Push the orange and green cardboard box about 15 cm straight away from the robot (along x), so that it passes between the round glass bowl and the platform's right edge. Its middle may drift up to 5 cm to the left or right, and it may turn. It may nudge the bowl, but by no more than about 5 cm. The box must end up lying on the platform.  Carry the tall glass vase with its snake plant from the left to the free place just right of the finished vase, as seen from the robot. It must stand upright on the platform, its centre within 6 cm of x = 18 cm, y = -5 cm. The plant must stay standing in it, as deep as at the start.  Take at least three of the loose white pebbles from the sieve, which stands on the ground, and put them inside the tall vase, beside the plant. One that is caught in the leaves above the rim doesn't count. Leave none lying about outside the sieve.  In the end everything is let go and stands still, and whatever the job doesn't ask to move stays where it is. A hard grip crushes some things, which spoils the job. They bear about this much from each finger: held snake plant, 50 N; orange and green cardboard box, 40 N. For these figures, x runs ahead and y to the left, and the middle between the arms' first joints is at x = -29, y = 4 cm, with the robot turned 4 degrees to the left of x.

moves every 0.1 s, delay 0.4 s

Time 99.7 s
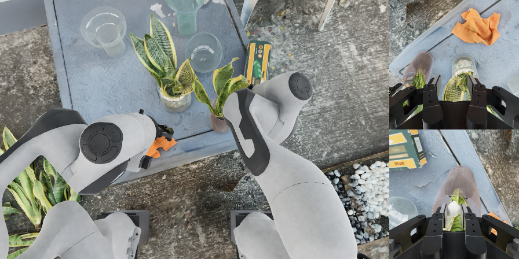C575 R535722329471594519471510405021e549613211 L472684302512593536405500533042e379629194

R495516507
R494518508
R494518509
R494516509
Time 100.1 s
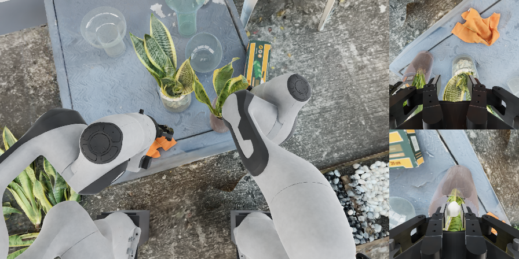C575 R534723328470594518472510405021e549613211 L472684302512593536405500533042e379629194

R494515509
R493515509
R494513509
R494513508
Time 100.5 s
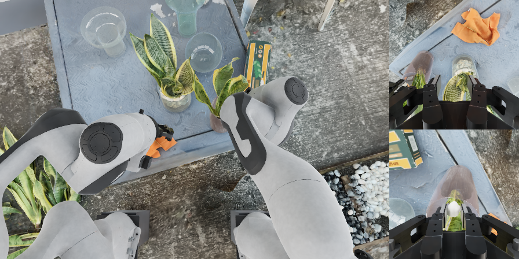C575 R534726328471594519471510405021e549613212 L472684302512593536405500533042e379629194

R494512508
R495511508
R496510508
R496509507
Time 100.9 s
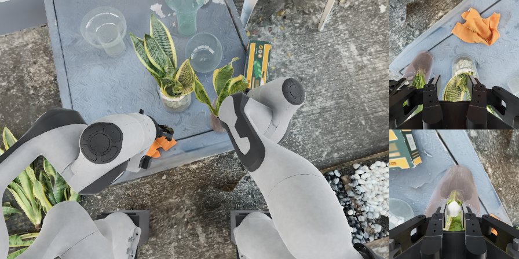C575 R533728329471594519471510405021e549613214 L472684302512593536405500533042e379629194

R496508507
R496507507
R496507507
R496507506
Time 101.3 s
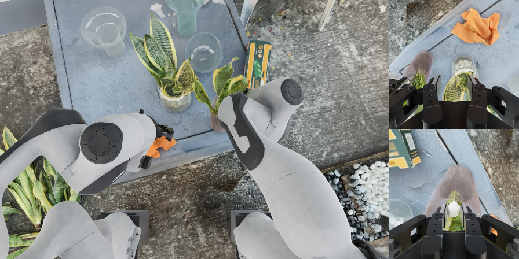C575 R533729329471594519471510405021e549613215 L472684302512593536405500533042e379629194

R498506505
R499503504
R500499503
R500497503
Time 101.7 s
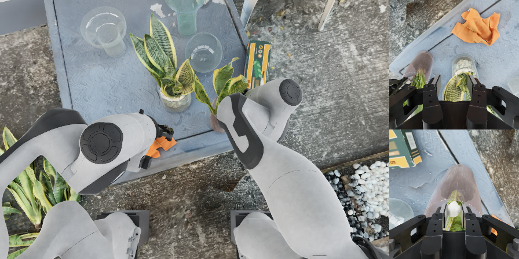C575 R532729329471594520471511405021e549613216 L472684302512593536405500533042e379629194

R500496502
R501496501
R501498500
hold
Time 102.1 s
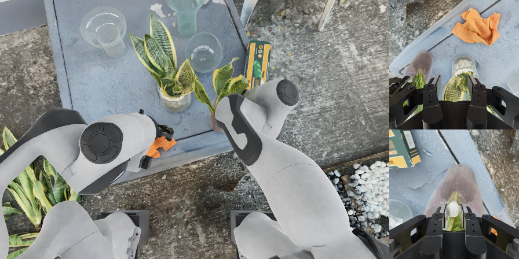C575 R532732330471594519471511405021e550612219 L472684302512593536405500533042e379629194

hold
R499499498
R499499498
R499499498
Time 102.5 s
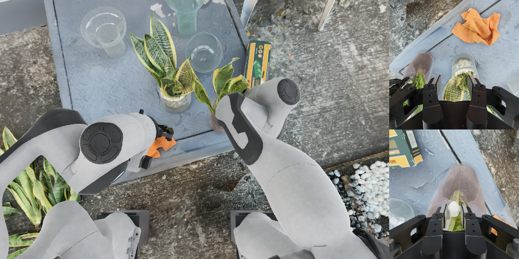C575 R532731331471594520471511405021e550612219 L472684302512593536405500533042e379629194

hold
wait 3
R501499500500500499514
R501499500500500499508
R501499499500500499508
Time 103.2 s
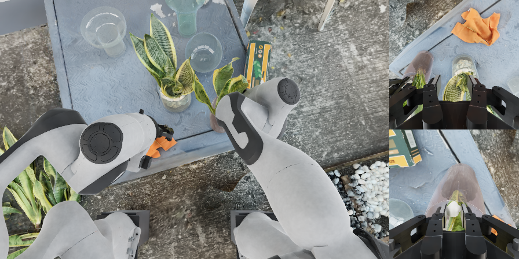C575 R532731331471594520471511405021e550612219 L472684302512593536405500533042e379629194

hold
hold
hold
hold
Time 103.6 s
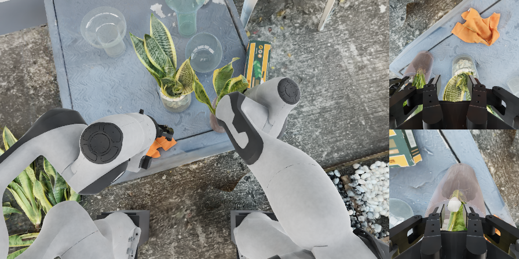C575 R532731331470594520471511405029e550612219 L472684302512593536405500533042e379629194

hold
hold
hold
hold
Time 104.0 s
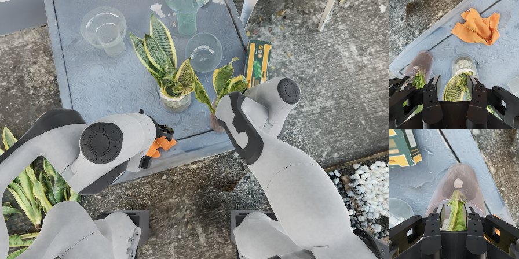C575 R532731331471594520471511405030e550612219 L472684302512593536405500533042e379629194

R502494498
R504488497
R510476494
R517466492
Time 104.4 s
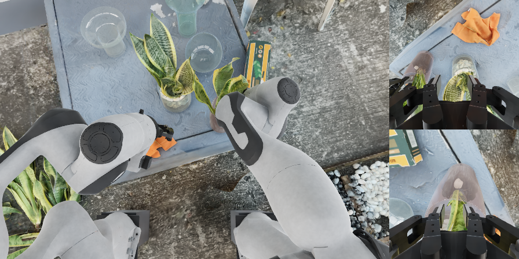C575 R532731331471594519471511405030e550612218 L472684302512593536405500533042e379629194

R533468482
R546475473
R557491465501499499500
R563505460502496499500
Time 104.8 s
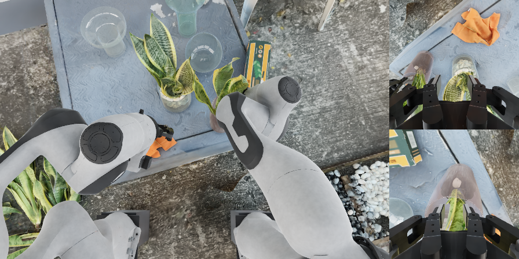C575 R532727330471594519472510405030e550613215 L472684302512593536405500533042e379629194

R564520460501493499500
R563530463501490499500
R562539468500488498500
R560546472500486498500
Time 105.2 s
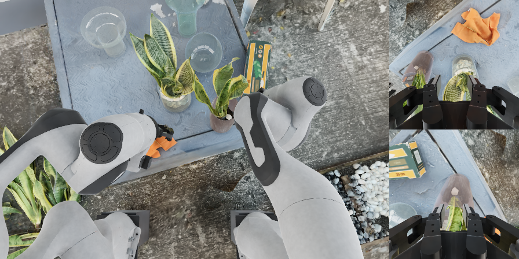C575 R545720323472594518470510405030e549614204 L472684302512593536405500533042e379629194

R560551476500485497500
R561555479500485497500
R562558480499485497500
R563560479499484497500
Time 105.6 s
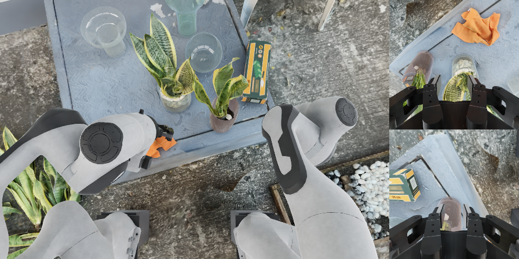C575 R564727312472595516478510403030e550615200 L472684302512593536405500533042e379629194

R563561478499484496500
R564561478499484496500
R564561477498483495500
R565560477498483495500
